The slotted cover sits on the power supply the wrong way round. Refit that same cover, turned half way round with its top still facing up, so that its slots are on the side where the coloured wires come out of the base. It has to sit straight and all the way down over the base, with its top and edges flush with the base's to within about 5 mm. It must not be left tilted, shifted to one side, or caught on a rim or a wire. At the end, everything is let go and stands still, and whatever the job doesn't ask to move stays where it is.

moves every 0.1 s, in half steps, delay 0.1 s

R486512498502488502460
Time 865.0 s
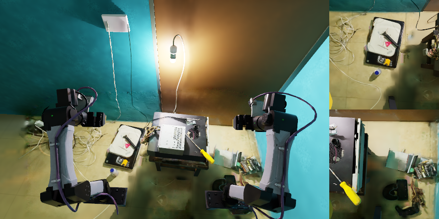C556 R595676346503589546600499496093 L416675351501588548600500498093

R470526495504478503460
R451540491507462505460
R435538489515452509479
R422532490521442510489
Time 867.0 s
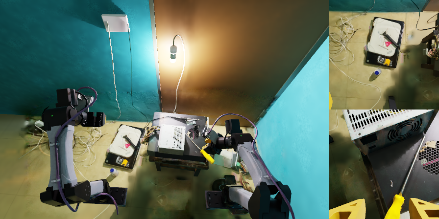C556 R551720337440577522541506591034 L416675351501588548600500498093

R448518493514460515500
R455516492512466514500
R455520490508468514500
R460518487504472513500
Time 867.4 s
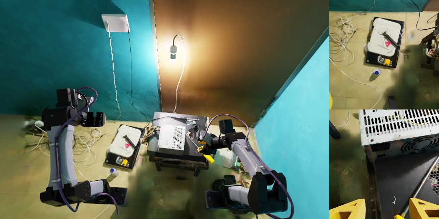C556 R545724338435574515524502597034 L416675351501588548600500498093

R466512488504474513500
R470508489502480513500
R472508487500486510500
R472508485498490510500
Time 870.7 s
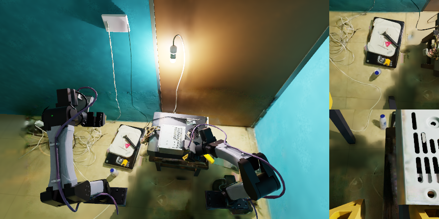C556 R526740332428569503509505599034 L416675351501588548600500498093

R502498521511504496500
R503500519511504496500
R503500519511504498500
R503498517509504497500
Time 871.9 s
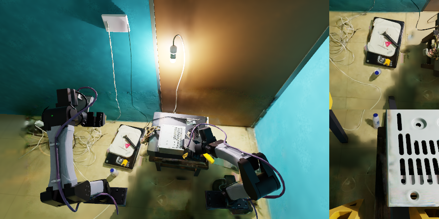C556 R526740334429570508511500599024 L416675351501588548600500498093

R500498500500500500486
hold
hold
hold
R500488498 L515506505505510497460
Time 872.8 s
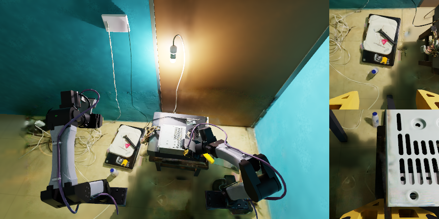C556 R527739334431572508512500599001 L419681351507589546600496492041

R494390501501496506499 L589498524536552480500
R492378501503494509499 L589500526536552478500
R489370502504494511499 L590500528536552478500
R491386505506490513499 L590496528539554476500
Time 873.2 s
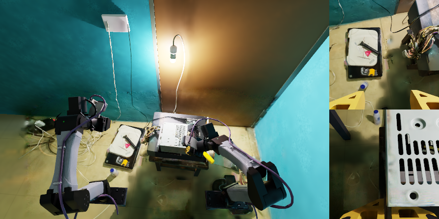C556 R528729334434575507514503599001 L430687353524583551595489472035

R491408505508488514499 L593494527539554476500
R500426510506474513499 L591492524541554477500
R505430515506462511499 L593490523541554477500
R502430521508450514499 L592488520541554477500
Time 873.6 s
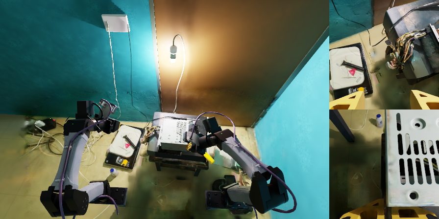C556 R530718334434575504510504599001 L441692357543574551585484451035

R498438514508444514499 L592488520541554475500
R492452499503448515499 L592490518541554475500
R490460490502454514499 L592496518539556474500
R488466488501468516499 L590500520537556474500
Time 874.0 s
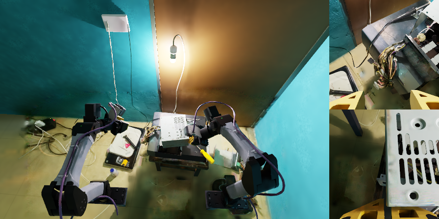C556 R531713339435575492490502599001 L453695359561563548571484431035

R488470488501478516499 L590504520535556474500
R487472494501486516499 L589504516535556474500
R486472500501490516499 L583500511535552476500
R485472503503494519499 L564492505530542479500
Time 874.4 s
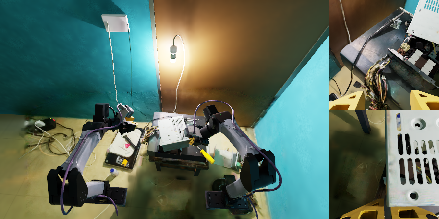C556 R531712337436575486481503598001 L464700362577551539552486416035

R485472505503494519499 L557488502528538481500
R487474504501496516499 L551488501525534482500
R487480502500496512499 L549494497521532483500
R492490499499498508499 L542498493517530485500
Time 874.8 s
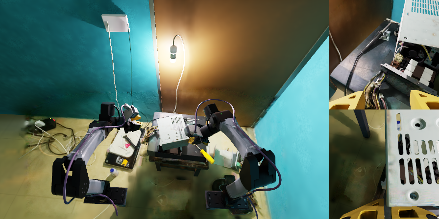C556 R530710338432572485479500598001 L471702364585543532539491408035

R497496495 L536496492515526486500
L532496491514524488500
L530496491512524488500
L530498489512522488500
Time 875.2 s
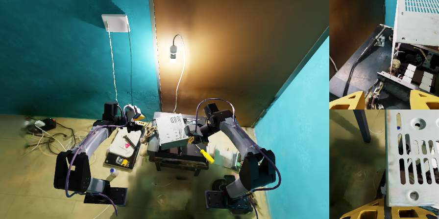C556 R529708338430570484478500598001 L475703365588538527531495405035

L530500491510522488500
L526496488510520490500
L521494487508516491500
L515492486505514493500
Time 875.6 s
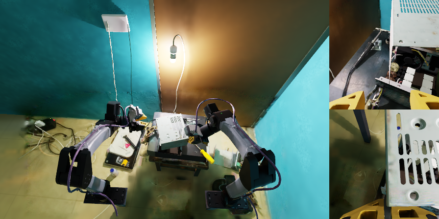C556 R529708338430570484478500598001 L477704365590536524526497404035

L513490486505512493500
L513492486503512492500
L512492488503512494500
L510496490503510494500
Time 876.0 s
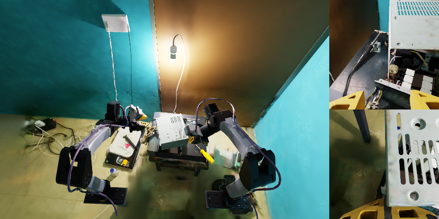C556 R529708338430570484478500598001 L478703365591534522524498403035

L505498493503506496500
L503498496
hold
hold
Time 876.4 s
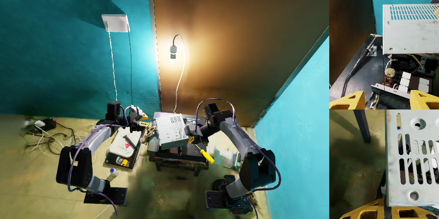C556 R529708338430570484478500598001 L479703364593532519521499402035

hold
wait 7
L513510506
L529522509
L538528515498498498500
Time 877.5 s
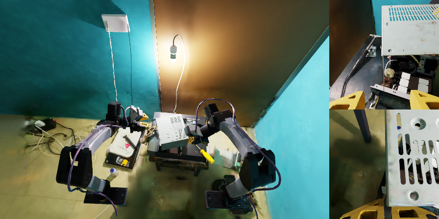C556 R529709338430570484478500598001 L480703363593531518519500402035

L537530521496494499500
L528522527498490500500
L524512527500490500500
L518510525500490500500
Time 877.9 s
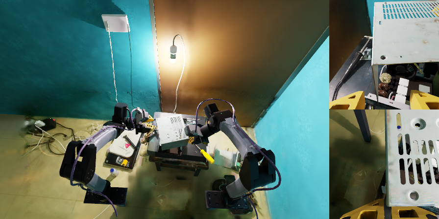C556 R529709338431570484478500598001 L487707363594530516517499401035

L514512523498490500500
L513512521498490502500
L513510521498490502500
L515510521498492502500
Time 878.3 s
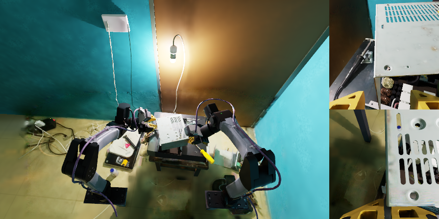C556 R529709338431570484478500598001 L490708365594529517517500402035

L511510520498492502500
L505508519498490502500
L501502518498490502500
L499500518498490502465
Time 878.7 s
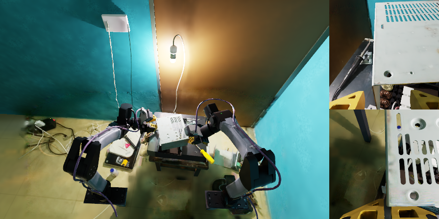C556 R529709338431570484478500598001 L492709365594529517517500402035

L499502516498492502465
L497502516498492502486
R499500506 L501500506
R499500506 L501500506
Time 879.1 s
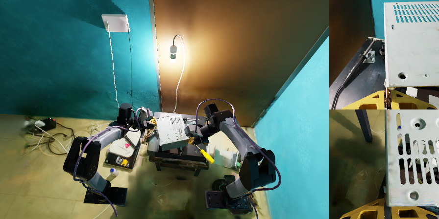C556 R530709337431570483478501598001 L491709366594530519521498402001

R497500506 L501498506
R497498504 L501498504
L499498504
L499498504
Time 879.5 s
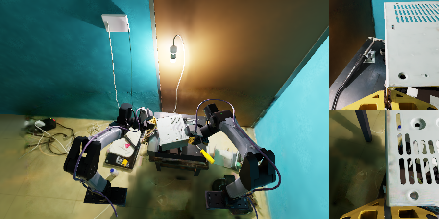C556 R530709337431570484478501598001 L492709367594530519521498402001

L499498504
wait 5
R500500502500500500537
R500500500500500500537
R500500498500500500524 L500496500
R501500494 L503488496
R501500494 L503488496
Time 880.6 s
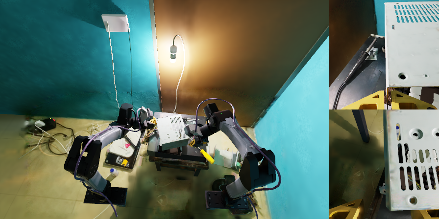C556 R529709338430570485478499598037 L491711368593531521523498403001

R501500496 L503488496
R501500496 L503488496
R529500497 L503488496
R557500500 L503488496
R554498495496510497500 L497488491502492498500
R535498486496518497500 L492488486502480498500
R511496473496528497500 L485488479500464498500
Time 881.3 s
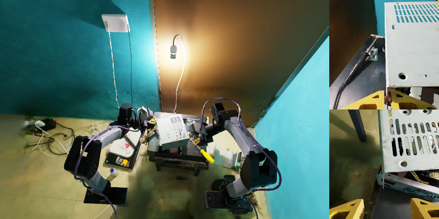C556 R535708340429569489484498599037 L491711368592531522523498403001

R505500472494542497500 L480488474502452498500
R501502484494550497500 L479484478503444496500
R497506493495554495500 L478482488505438497500
R498510500495558493500 L475480494505434497500
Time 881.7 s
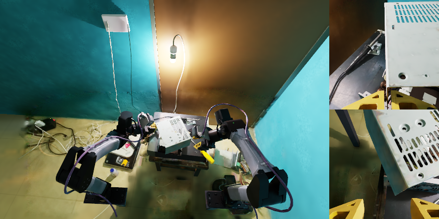C556 R536705334427568502501499600037 L491711361587534536539497408001

R499512506495560491500 L472480497507432495500
R502510511495564491500 L472478497507428495500
R503508515495566491500 L470478499507426493500
R505510517497568491500 L469476501509424494500
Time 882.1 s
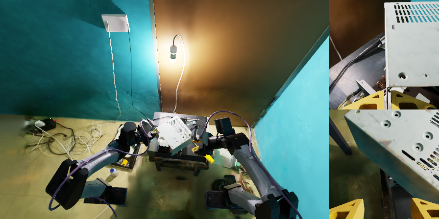C556 R535704330430569517525502597037 L491711355575537555560499420001

R507508519499570492500 L465478502508422491500
R506508523499570492500 L463482504507420493500
R507504528501574494500 L461484501507418493500
R507504532503576494500 L459482503508416491500
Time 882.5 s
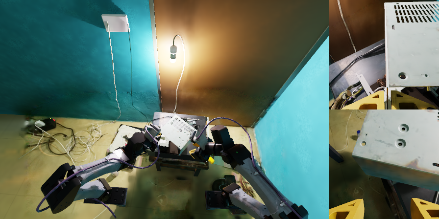C556 R533704327437571531548504588037 L494710350559538572577502436001

R509502532505576493500 L462474506510416490500
R509498538507578493500 L470466511512414488500
R511494541509580495500 L476460512514414488500
R508490546511580496500 L474462512514422488500
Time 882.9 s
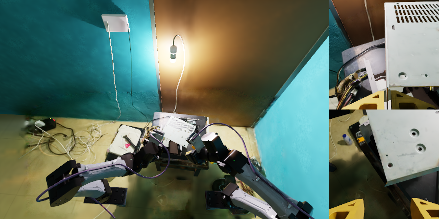C556 R531705325449575543569505572037 L495711346536540584591505459001

R505486550513580496500 L468468511514430488500
R505480552513580496500 L457476513514444490500
R507480550513580496500 L455482514514458492500
R512484545513580494500 L459482515513468494500
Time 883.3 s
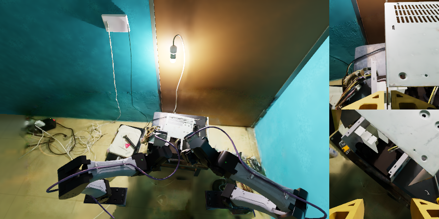C556 R528705326465576554587504550037 L497709346518539590598503479001

R513482543515578495500 L467480514515474495500
R513484541516576493500 L471478513515476495500
R515486539516576493500 L473478514515476495500
R518486534516566491500 L476480512513480494500
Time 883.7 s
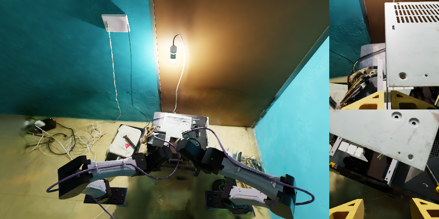C556 R525705329484577561598503521037 L495709346514538591599503483001

R521488530516556491500 L480482511513484496500
R529496533516540489500 L486484508511488498500
R530506540516526489500 L489486506508490499500
R528510546516516489500 L493492505504494499500
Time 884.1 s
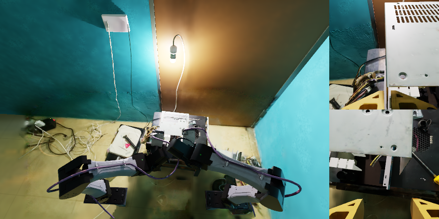C556 R525704331497578563600504500037 L493707347509534594599502490001

R528514550517512487500 L498496502
R524516549515510486500
R519514544515506486500
R513512541515504486500
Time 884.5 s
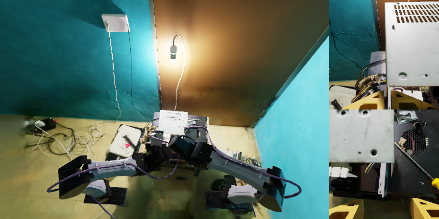C556 R527706335499577564600505496037 L492707347507532594600502492001

R513514539513504486500
R511514539511504486500
R513514539511504486500
R510516534509502485500
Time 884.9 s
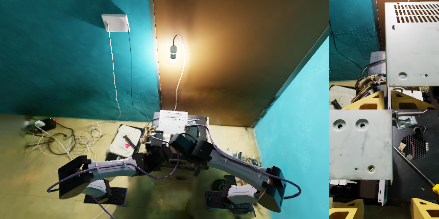C556 R528706338500576565600505495037 L492707347507532594600502492001

R511514528509502485500
R510514522509502485500
R511512520509504485500
R513512521509504485500
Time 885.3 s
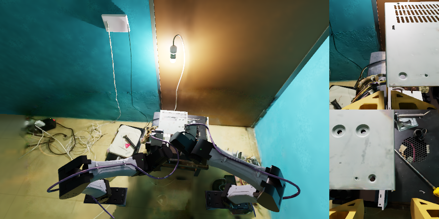C556 R528706339499576565600505496037 L492706348507532594600502492001

R513512521509504485500
R513510519508504487500
R513500517510504490500
R510494512509504494500
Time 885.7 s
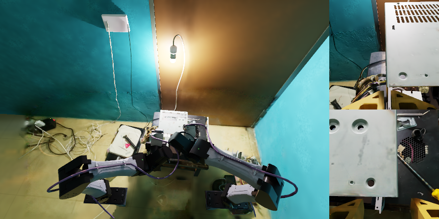C556 R528709340502576565600501496037 L492706348507532594600502492001

R507494507507504495500
R506496503
hold
hold
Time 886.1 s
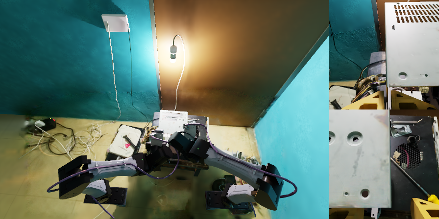C556 R529708342505573568600498494037 L492706348507532594600502492001

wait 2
R499502496
R499502494
R499502494498500502463
R499502496498500500463
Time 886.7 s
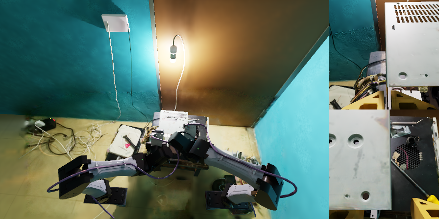C556 R529708342505573569600498494027 L492707347507533594600502492001

R501502496498500500484
R499502494
R499502494
R501502496
R503502496 L500500500500500502534
L500500500500500502534
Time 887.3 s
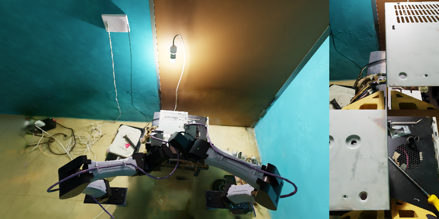C556 R529708342506573568600499493001 L492707348507533594600501492006

L498504500499500504522
R496494501 L496508499
R496494501 L496508499
R496494501 L496508499
R496494501 L489508470
R496494501 L482508440
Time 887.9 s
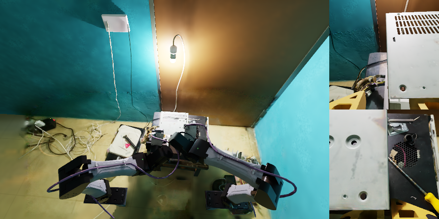C556 R530709341507574567600497493001 L493706348508532594600500492033

R496494501 L478508439
R495492505505502505499 L459504456499508508500
R495492505505502507499 L441506479496514509500
R508490512507492507499 L430508484493530515500
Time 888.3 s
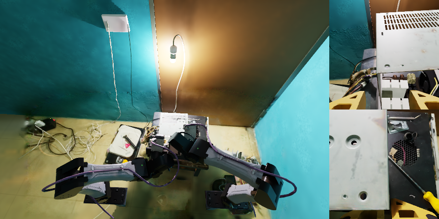C556 R530709341507574566600496494001 L493704340512532594599498487033

R522490516508480510499 L436508485489542516500
R535488522510464514499 L447502489489552518500
R541478534513456519499 L460500487486560522500
R531470542515446521499 L470502489485566526500
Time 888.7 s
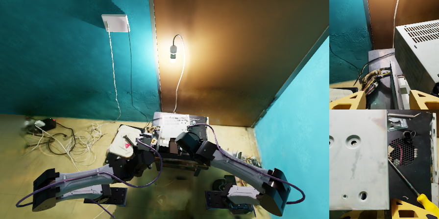C556 R537712341501575566600496503001 L481699339525533591597497474033

R515470543517438521499 L476510484485570530500
R503474543517430521499 L487516481482574531500
R497476542519426522499 L498508477481578529500
R490476543522424522499 L506488477482580523500
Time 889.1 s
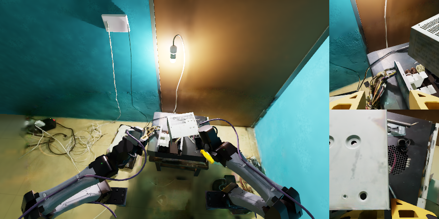C556 R548713347485575564598501522001 L473695343540539583589503455033

R484474542524422525499 L513472474483582517500
R474476542526420527499 L519470471483584515500
R470484545526418527499 L521476471481584513500
R464494544524418527499 L522482469479584513500
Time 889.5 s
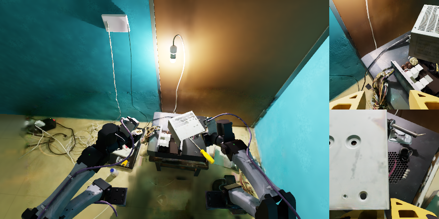C556 R554715353465573559589506546001 L469685346557546568574507434033

R460490540526422527499 L520484467480580509500
R458470533528436525499 L522488457483566505500
R455454535532442528499 L520488455486558502500
R457450535530448528499 L516492456484550499500
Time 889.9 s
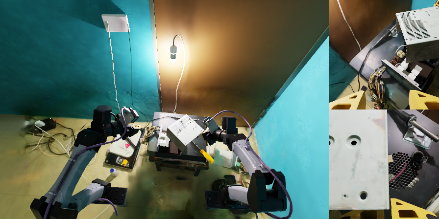C556 R553723357447571546573510567001 L470681349569554548553507416033

R464460534524454527499 L510492467484544499500
R469468527520460524499 L510494469484540497500
R470468519516466523499 L510498465484534497500
R471466515516468523499 L508496467485532495500
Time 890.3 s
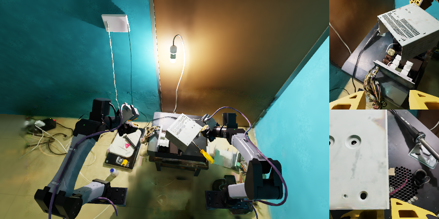C556 R551723361438567541561508579001 L470678349574558536540506408033

R473468516514470523499 L508494469485530495500
R477474516512470522499 L507492473485528495500
R479474513508476522499 L507496471485524493500
R483474505506482521499 L508502467485520491500
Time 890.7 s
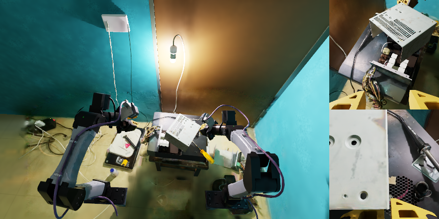C556 R549723364432564537552507585001 L470676349575560528531506405033

R486472500505486519499 L508504467485516491500
R488470500503488519499 L507504471486512489500
R488472500503490519499 L508502475488510490500
R488472500501490518499 L508502475488510490500
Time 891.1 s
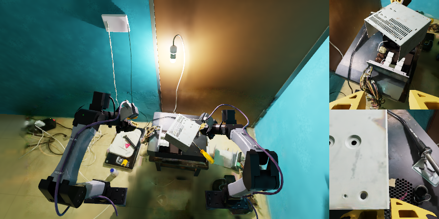C556 R549723364431563536550505587001 L470676348576561525527505404033

R486476498501490518499 L508502479490508490500
R485480495499492516499 L507502483491506492500
R484484489500492514499 L506502489493504495500
R484490487498494512499 L503504494494502497500
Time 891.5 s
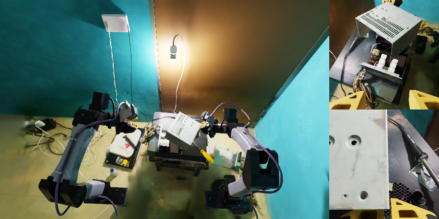C556 R549721366428560536548506587001 L471675346578559520525500403033

R488492490498494510499 L502504498
R491496492497496506499 L500504500
R495500495
R499502496
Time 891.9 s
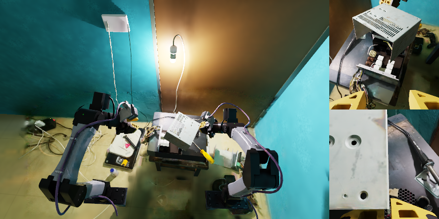C556 R548719365425556534546508589001 L471675345579558518524498403033

R498504498
hold
hold
hold
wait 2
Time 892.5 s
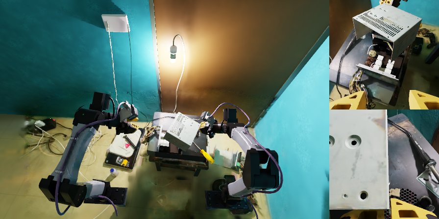C556 R547719364424556533545509589001 L471676345579558518524498403033

hold
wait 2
R498514502504504503499
R491528503507506505499
R491542503505506505499
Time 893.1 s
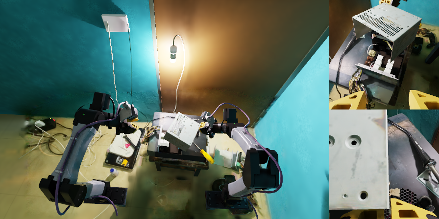C556 R547720364424556534546508589001 L471676345579558518524498403033

R489546502503504505499
R483532513506494503499
R478522519510486500499
R472514521513476498499
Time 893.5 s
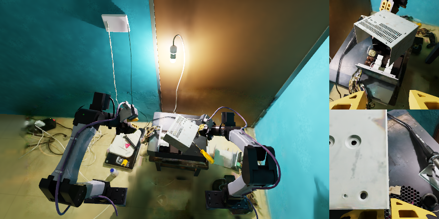C556 R547727364424556533546510588001 L471676345579558518524498403033

R463500528518466499499
R462498530521464496499
R468506521517468493499
R474512512514472492499
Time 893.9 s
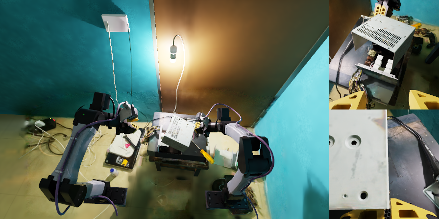C556 R541728369419553524532507594001 L471676345579558518524498403033

R484512507512480492499
R489514504510486492499
R489514504508488491499
R487516506508488491499
